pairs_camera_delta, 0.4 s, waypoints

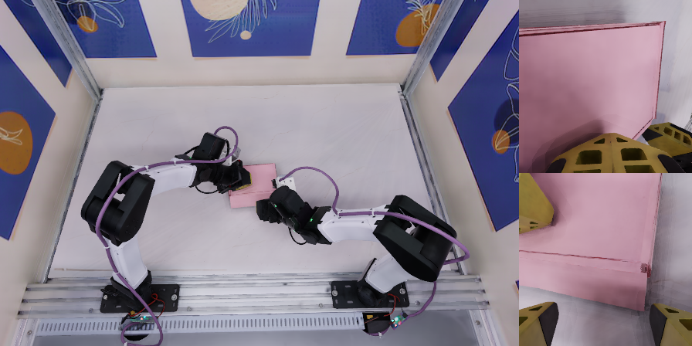R 38 89 1011, -37 -20 91, 93 -11 36, 65. L -31 30 1030, 71 23 66, 69 -39 -61, 0. Camera 955, 0 -51 -86

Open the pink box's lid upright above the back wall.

R: position x=+2 y=+3 z=+13 rotation rx=-0.2 ry=-1.2 rz=-0.1 grip=-1 | L: position x=-4 y=+9 z=+5 rotation rx=-1.5 ry=-2.2 rz=+0.7
